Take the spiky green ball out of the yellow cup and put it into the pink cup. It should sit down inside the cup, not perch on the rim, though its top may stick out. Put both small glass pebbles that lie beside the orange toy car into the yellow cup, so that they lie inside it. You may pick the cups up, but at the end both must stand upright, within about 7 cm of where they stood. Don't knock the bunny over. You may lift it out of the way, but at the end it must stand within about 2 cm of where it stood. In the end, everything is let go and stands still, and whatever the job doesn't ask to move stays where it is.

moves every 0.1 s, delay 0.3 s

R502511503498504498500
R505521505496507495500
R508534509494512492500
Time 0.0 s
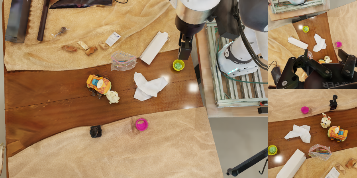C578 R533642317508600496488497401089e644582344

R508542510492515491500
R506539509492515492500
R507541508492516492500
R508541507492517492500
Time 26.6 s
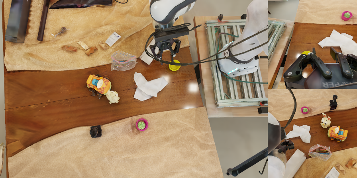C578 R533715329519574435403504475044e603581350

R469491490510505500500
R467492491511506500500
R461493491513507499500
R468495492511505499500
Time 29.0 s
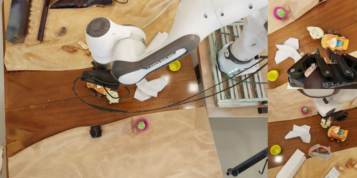C578 R468707304499599484403503525029e578594328

R464515497509503498500
R464518496509502498500
R462521496509502498500
R467518497508502498500
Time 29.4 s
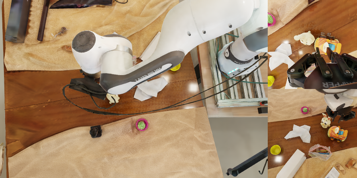C578 R458712300498599490405502531029e569602323

R472518497507501498500
R478516499506500499500
R482512500505500499500
R486509501504500499500
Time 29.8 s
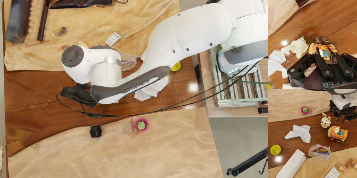C578 R449719296499600494406501534029e562612318

R489506501504500499500
R491503502504499498500
R492502502503499498500
R493501503503499499500
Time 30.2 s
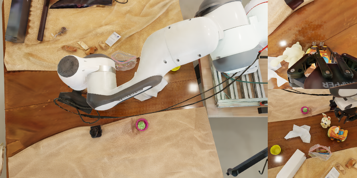C578 R445725293499600497406500535029e558620316

R493501503503499499500
R494501503503499499500
R495499504503499499500
R496496505
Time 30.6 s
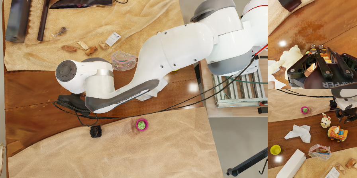C578 R443728291499600498407500535029e556623315

R498494506
R499493507
R499492507
R500493508
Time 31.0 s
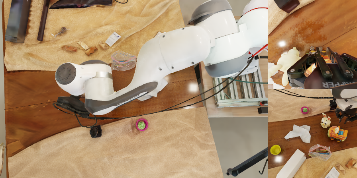C578 R442729290499600498407499536029e555626314

R499493507
R499496505
R500498503
hold
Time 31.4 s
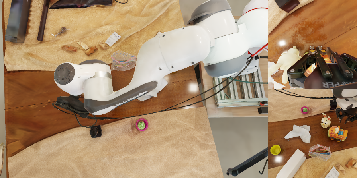C578 R442728291499600499406500535029e554626314

hold
hold
R497512498500503500500
R494522497500505500500
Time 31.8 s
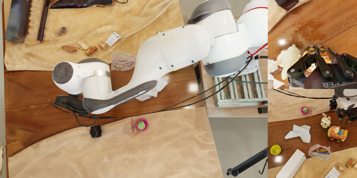C578 R441727292500600500406500535029e554626315

R494531497500505500500
R494534497499503500500
R494527498
R493521499498501502500
R494516498497501502500
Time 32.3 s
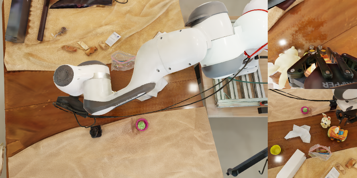C578 R442733292501600502407501538029e553629314

R494511497497501503500
R496509497496501502500
R497509498496501502500
R498507498496501502500
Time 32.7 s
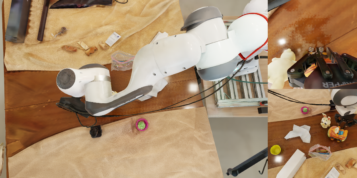C578 R442740294502600503408501538029e551633314

R498507498496501502500
R500507497496501502500
R502507496496500502500
R503507496496500502500
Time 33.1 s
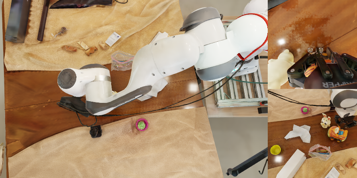C578 R441742295502600504408500538029e551634314

R504506496496500502500
R503506496496500502500
R503504496496500501500
R503502496496500501500
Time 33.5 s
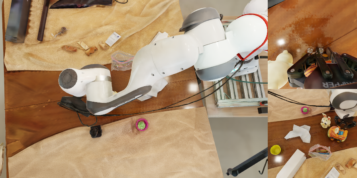C578 R441743295501600503408500539029e551635314

R502501495496500501500
R502501495496500501500
R502501495496500501500
R502501497497500501500
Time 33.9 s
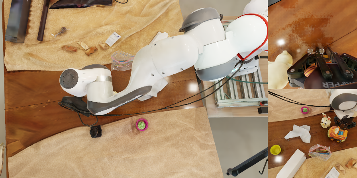C578 R442744295501600503408500539029e551635314

R503501498
R504501499
R504501499
R504501499
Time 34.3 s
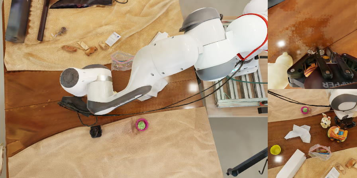C578 R441744294500600501408500540029e551635314

R504501499
R504501499
R503501500
R502501500
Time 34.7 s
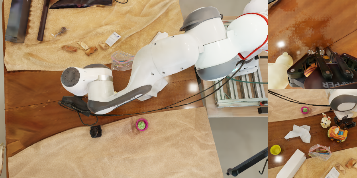C578 R441744294500600500408500539029e551634314

R502501500
hold
R501500500500500500471
R501499500500500500471
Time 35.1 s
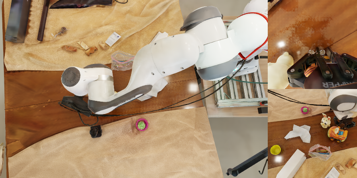C578 R442744294500600500408500539029e551633314

R501499501500500500475
R501499501500500500482
R500495499500500500482
R499492498500500500482
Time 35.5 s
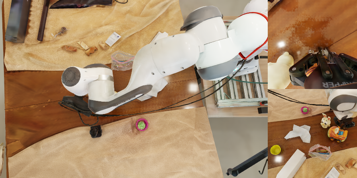C578 R442744294500600500408500539018e551633314

R498479497
R497466496
R499445504
R502428512
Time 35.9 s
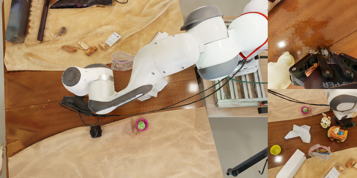C578 R442744293500600499408500539018e552632314

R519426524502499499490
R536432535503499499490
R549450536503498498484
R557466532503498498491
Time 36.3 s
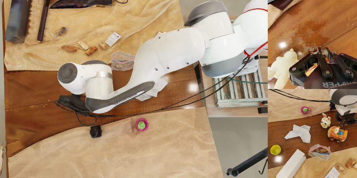C578 R442733293499600497408500539017e554626315

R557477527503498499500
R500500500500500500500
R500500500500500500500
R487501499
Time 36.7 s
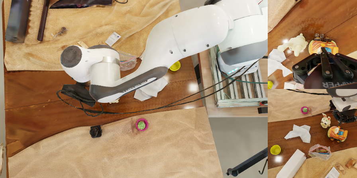C578 R453719301502600497407503538000e562612319

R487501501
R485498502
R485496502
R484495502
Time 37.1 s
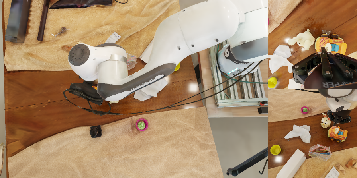C578 R459720301504600497407505537000e566607320

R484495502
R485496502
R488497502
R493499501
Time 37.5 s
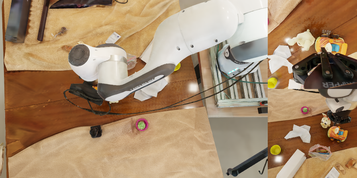C578 R458720301504600497407505537000e565607319

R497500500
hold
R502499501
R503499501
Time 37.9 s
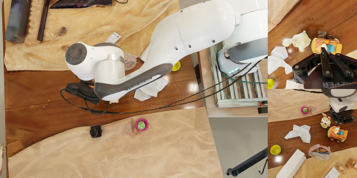C578 R455719301502600497407503537000e564609320

R503498501
R503498500
R503499500
R502499499
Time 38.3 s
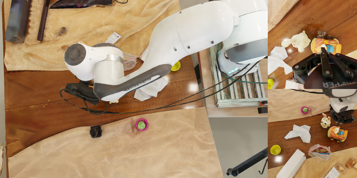C578 R454719302502600497407503537000e564609319

R495499495500499500533
R487498491501498501533
R475498485501497502530
R464500480502496503520
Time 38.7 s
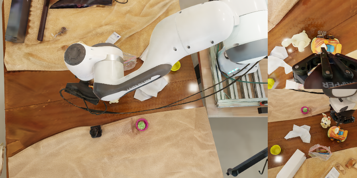C578 R455719302503600497407503537002e563610319

R458506477503495503510
R454511476503494503500
R460526481503495502500
R467538487502497502500
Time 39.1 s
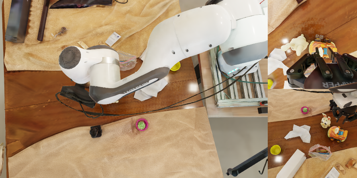C578 R449717297501600498406502535033e561613318

R475545495
R482544500
R485532501
R486525500
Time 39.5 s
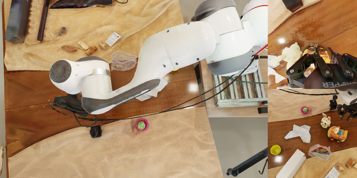C578 R441723291500600500405500530033e555624315

R488519499
R489516499
R491515500
R492514501
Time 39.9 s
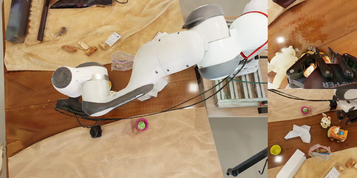C578 R440733292501600502404500529033e552632314

R492513502
R494512502
R496511503
R497510502
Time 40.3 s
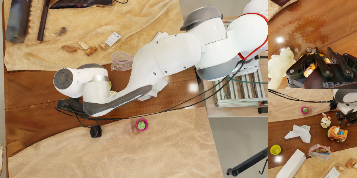C578 R439737292500600502404500529033e551634314

R499509502
R500507502
R501506501
R500505501
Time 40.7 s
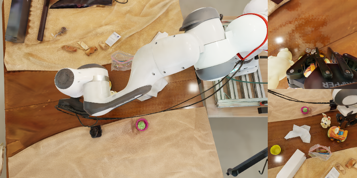C578 R439739293500600502405499530033e551635314

R500503500
R500503500
R500502500
hold
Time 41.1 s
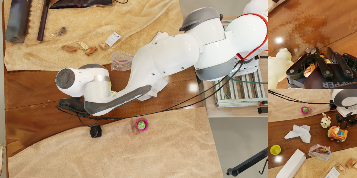C578 R439740293500600502405499530033e551635314

R502499501
R502497501
R502496500
R501497500
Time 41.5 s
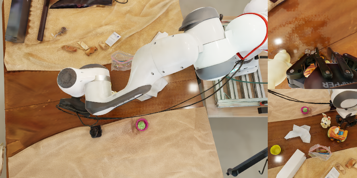C578 R439741293498600501405498530033e551635315

hold
hold
R500502501
R500502501
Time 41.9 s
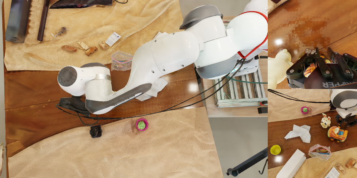C578 R439740293498600500405498530033e551633315

hold
hold
hold
hold
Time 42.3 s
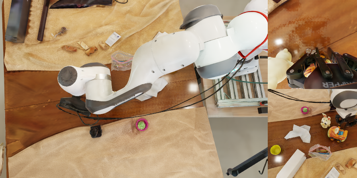C578 R439740293499600500405499530033e551633315

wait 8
R502501498
R504502497
R507502496
R508502497
R509502499
R508501501
R508499503
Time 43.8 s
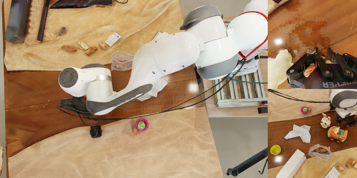C578 R440741292498600500404498529033e551633315

R508498503
R508496503
R507495502
R507495502
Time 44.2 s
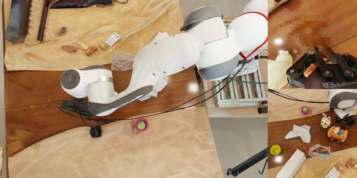C578 R441743292498600500404498529033e552633314

R506495502
R506495501
R505495501
R504496501
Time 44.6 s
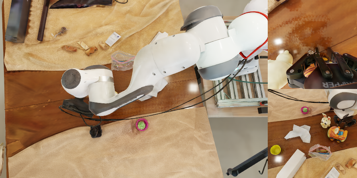C578 R441743292498600500404498529033e552632314

R502498501
hold
hold
R499502500
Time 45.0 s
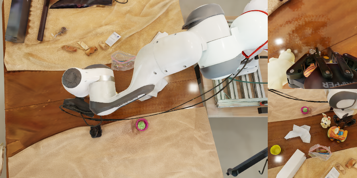C578 R442741292498600500405498530033e552631314

hold
hold
hold
hold
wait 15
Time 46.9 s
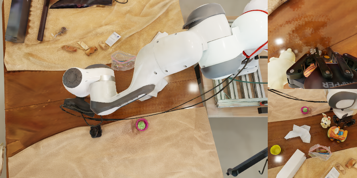C578 R443742293498600500405498530033e553630314

hold
hold
hold
hold
R501501501
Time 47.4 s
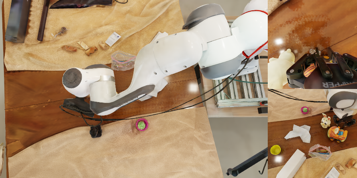C578 R442742292498600501405498530033e553630314

R501504501
R501505501
R501505501
R500505500
R499504500
R499504500
R498504500
R497504500
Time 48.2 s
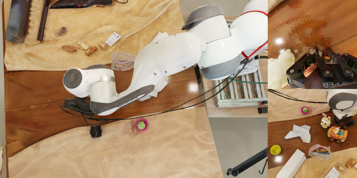C578 R443743293499600501405499530033e552631314

R495504500
R493503500
R492503500
R491503501
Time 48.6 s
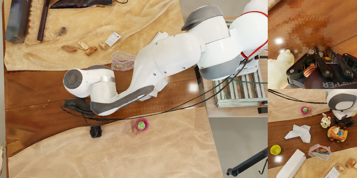C578 R443744293499600501405498530033e552632314

R491505502
R492507502
R493508502
R494510502
